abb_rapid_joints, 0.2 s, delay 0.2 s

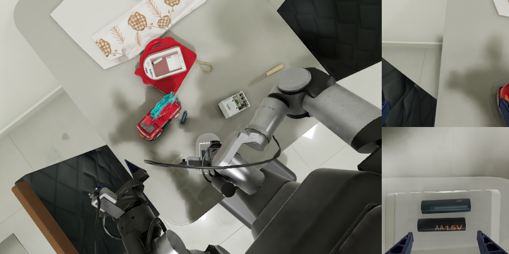R joints -52 -25 68 -118 -41 96 -39, 231 5 39, 16 14 -98, 66 -75 0, 61. L joints -9 8 8 -138 14 83 93, 446 225 206, 83 -10 -54, -14 -99 -2, 103. Camera 340 -9 842, 2 -4 -100, -77 -63 0
T_ROB_R: MoveAbsJ [-52.5,-25.0,68.0,-118.5,-40.6,96.3,-38.5], vmax, fine, tool0;
T_ROB_R: g_MoveTo 60.7;
T_ROB_L: MoveAbsJ [-8.7,8.3,8.4,-138.5,13.5,82.5,93.0], vmax, fine, tool0;
T_ROB_L: g_MoveTo 103.4;

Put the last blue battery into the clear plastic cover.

T_ROB_R: MoveAbsJ [-55.0,-34.1,65.1,-121.9,-39.4,91.1,-32.4], vmax, fine, tool0;
T_ROB_R: g_MoveTo 60.3;
